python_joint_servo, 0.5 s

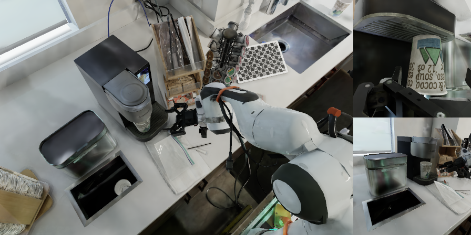R joints -30 14 16 -129 97 132 -141, 632 -8 119, 66 62 -43, -69 72 -2, 84. Camera 262 240 1015, 34 -30 -89, -65 -76 0
arm.servo_j([-0.525, 0.236, 0.283, -2.251, 1.694, 2.309, -2.462])
arm.gripper.move(0.084)

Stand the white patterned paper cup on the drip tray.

arm.servo_j([-0.533, 0.213, 0.274, -2.264, 1.654, 2.276, -2.417])
